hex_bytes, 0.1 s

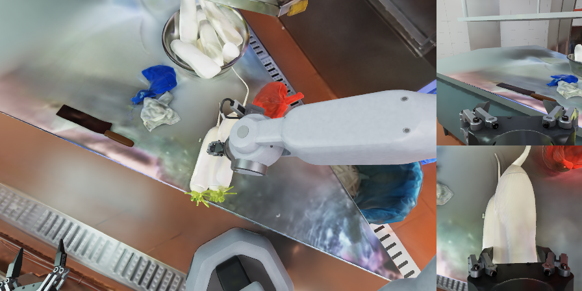R 19 668 182, -16 97 17, 96 19 -21, 73. L -410 574 -60, -20 27 94, 98 -1 22, 90. Camera 770, 0 95 30, 100 0 0

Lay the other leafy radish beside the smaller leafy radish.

7C688884E7EB81E7A1A4F800800800800800800000
